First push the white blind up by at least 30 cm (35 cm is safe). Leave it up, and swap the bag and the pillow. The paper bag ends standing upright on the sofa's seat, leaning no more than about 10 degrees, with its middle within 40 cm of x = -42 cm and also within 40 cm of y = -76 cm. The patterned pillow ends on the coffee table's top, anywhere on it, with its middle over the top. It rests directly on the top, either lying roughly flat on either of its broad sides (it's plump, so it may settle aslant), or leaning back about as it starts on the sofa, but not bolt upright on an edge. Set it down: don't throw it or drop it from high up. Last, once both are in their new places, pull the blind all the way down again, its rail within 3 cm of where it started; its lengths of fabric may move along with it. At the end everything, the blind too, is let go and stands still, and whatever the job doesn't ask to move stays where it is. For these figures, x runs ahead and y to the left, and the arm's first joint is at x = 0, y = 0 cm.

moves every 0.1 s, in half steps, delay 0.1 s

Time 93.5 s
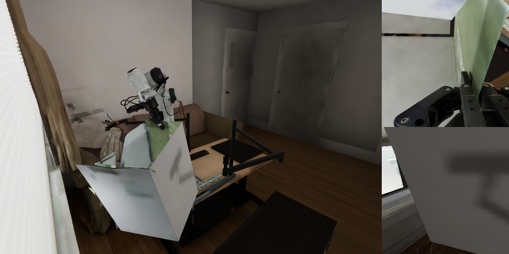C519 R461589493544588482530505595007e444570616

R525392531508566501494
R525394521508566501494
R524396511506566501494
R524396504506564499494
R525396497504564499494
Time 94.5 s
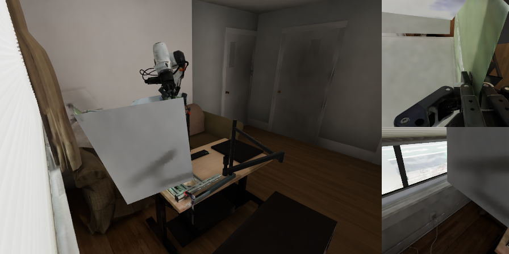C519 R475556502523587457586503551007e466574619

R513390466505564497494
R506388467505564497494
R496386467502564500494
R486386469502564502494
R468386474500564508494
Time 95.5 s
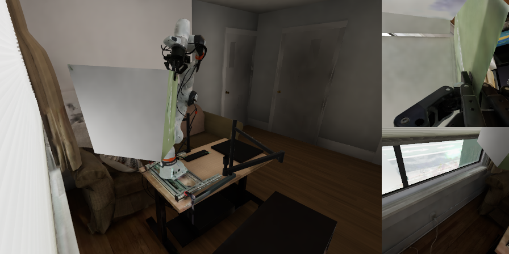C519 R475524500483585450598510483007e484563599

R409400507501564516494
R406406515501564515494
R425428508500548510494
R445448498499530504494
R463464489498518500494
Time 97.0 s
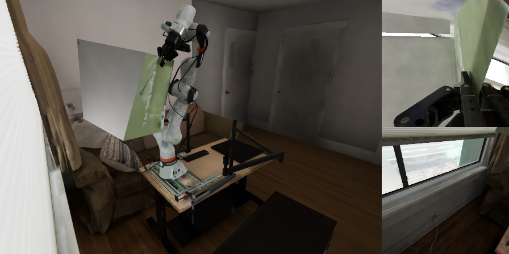C519 R459507502457582462583519448007e484553580

R502504502
R500504502
R500504502
R500504502
R498504502
R498504502
R498504502
R498504500
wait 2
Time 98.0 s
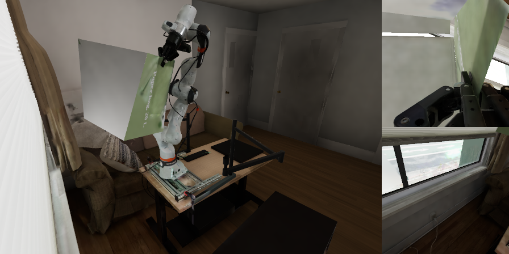C519 R460508503457582462583520448007e484554580

hold
R475486516500516502494
R451472531499532504494
R458474529500530502494
R453472534498534500494
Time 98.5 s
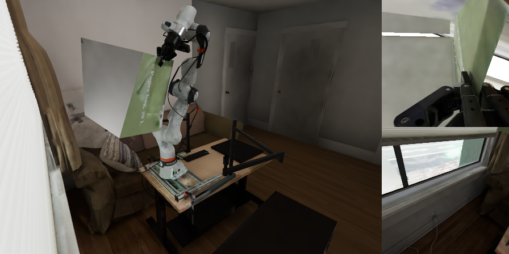C519 R456507506452581466578522441007e485554579

R448472537496540497494
R458476527497532495494
R453476532495534495494
R446476537493538493494
R458480529493530495494
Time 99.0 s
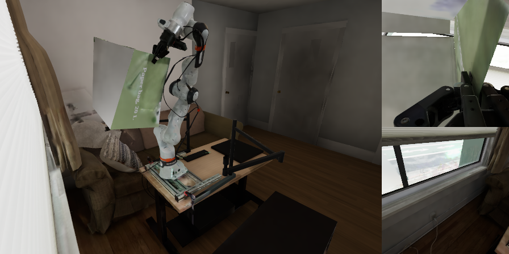C519 R446504513445580477562521424007e485553573

R451480535493534495494
R441480542493538495494
R450482537493532493494
R445482543493534495494
R440480548493536495494
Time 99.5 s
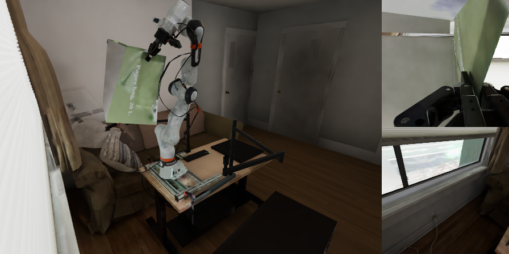C519 R437501521441580488542518411007e484551568

R447484541493532497494
R445484544493534497494
R442484550493536497494
R449486545494532497494
R446486551496534497494
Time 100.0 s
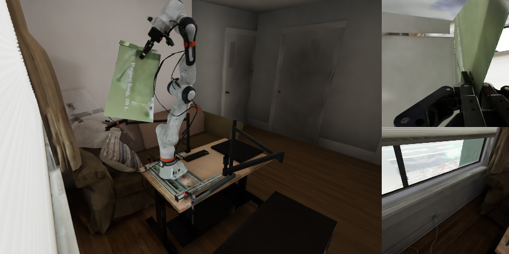C519 R427498531439579501520516403007e481550564

R441484556496536499494
R448486551496532499494
R445488555496534497494
R442488558496536497494
R447490555496534497494
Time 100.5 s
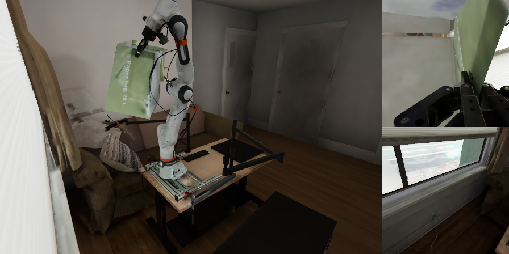C519 R416495544440578517494516402007e477548560

R442492558498534498494
R441494562498534498494
R441494562498534498494
R437496565499532496494
R432498567499532496494
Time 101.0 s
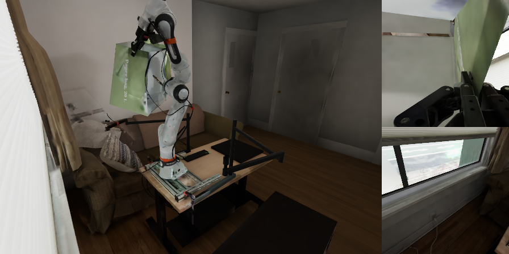C519 R408494556445578531473518405007e473547557

R428502568499530496494
R440502548496522497494
R438504547496518497494
R436506549496518497494
R428508558494522497494
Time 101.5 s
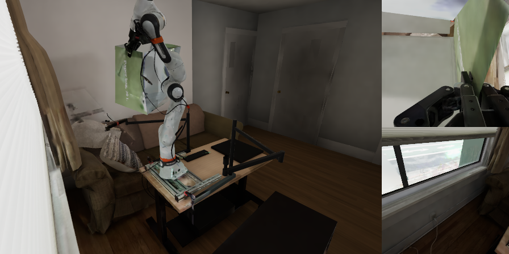C519 R399496568455580540457520412007e466546556

R437508545496518497494
R430512546496516497494
R428514547494514497494
R424518555494514497494
R435514541494510497494
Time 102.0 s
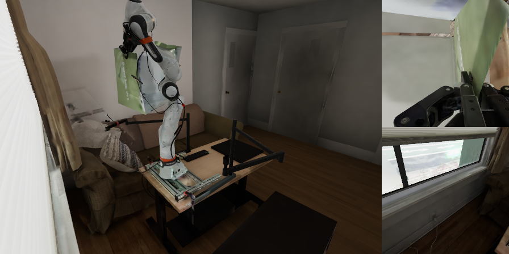C519 R390498580464582545446521418007e460545557

R435516543494508497494
R433520544493506497494
R429522554492506499494
R437516541494502499494
R439518543494500497494
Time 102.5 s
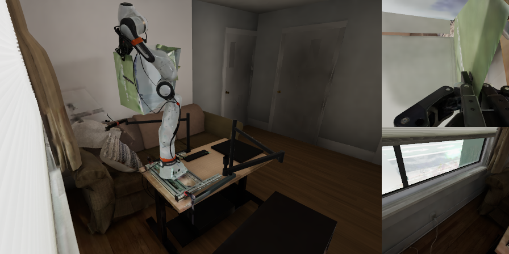C519 R380502593471584546438520424007e454545559

R438518547494498497494
R434520559494498497494
R442514546
R444514548
R444514550498494500494
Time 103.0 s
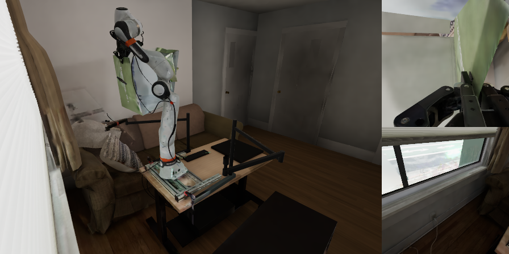C519 R374506604475586545436520426007e449545561

R442518560498494500494
R450516548498494498494
R451516552498492498494
R450516558500490498494
R448516568500490500494
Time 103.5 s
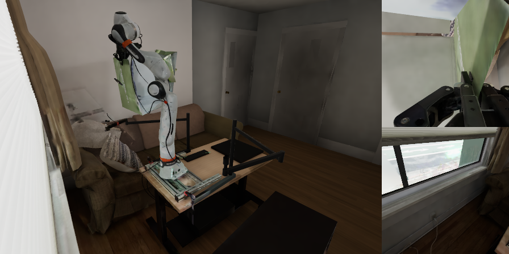C519 R368510618477587544436520426007e445546564

R453512552500490500494
R457514555500490500494
R458514559502488500494
R458514569502486500494
R462512552502488500494
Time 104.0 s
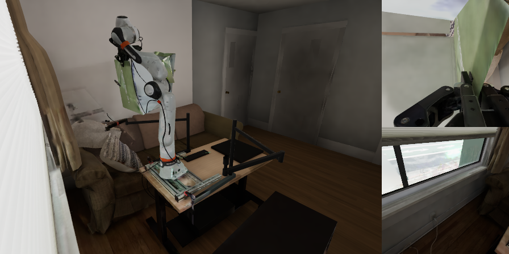C519 R365513633476587543438520424007e442547567

R465514556502488498494
R466514561502486500494
R468516571502484500494
R471512556502486500494
R475514556502486500494
